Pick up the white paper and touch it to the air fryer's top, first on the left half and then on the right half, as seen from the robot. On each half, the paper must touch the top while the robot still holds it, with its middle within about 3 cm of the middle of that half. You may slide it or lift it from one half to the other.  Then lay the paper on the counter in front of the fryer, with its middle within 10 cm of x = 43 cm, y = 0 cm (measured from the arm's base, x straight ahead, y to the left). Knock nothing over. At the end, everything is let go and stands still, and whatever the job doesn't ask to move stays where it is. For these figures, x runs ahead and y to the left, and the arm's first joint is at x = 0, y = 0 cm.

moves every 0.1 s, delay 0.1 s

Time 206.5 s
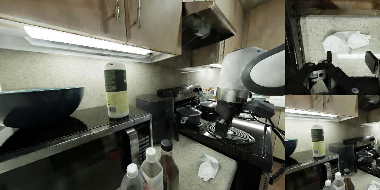C508 R583568342497600508419502442061e632439250

R489523508
R490519507
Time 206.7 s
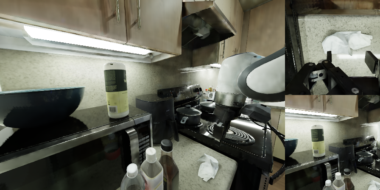C508 R582572342497600508419502442061e629439253

R490516507
R491513507
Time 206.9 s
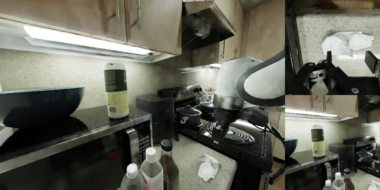C508 R582574343497600508419502442061e628439256

R491511507
R491511507
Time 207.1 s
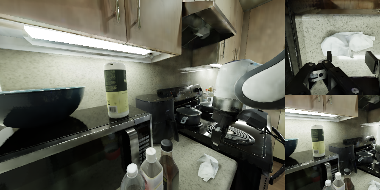C508 R581576343497600508419502442061e626438258

R491511508
R492508507
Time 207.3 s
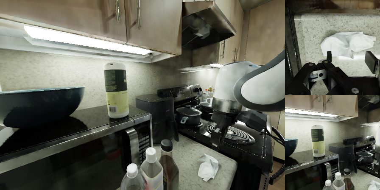C508 R581577343497600508419502442061e625438259

R492506507
R493503506
